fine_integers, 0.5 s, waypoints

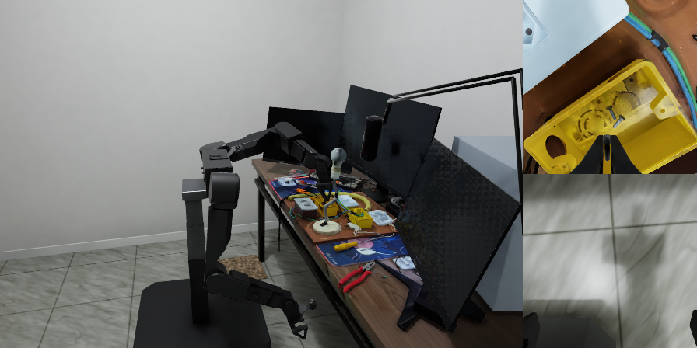R 421 -299 -398, 38 1 -92, 0 -100 -1, 99. L 605 -40 87, 15 -9 -99, -52 -85 0, 5. Base. Camera 0 -1617 815, 17 92 -34, 98 -18 0
42058,-29885,-39816,-30746,-28,-6076,9894,60466,-3970,8703,29721,-8352,2589,514,0,0,0

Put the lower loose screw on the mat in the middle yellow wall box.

42062,-29879,-39816,-30745,-36,-6081,9894,60129,-4750,7056,29609,-8423,2578,0,-1,15,-2
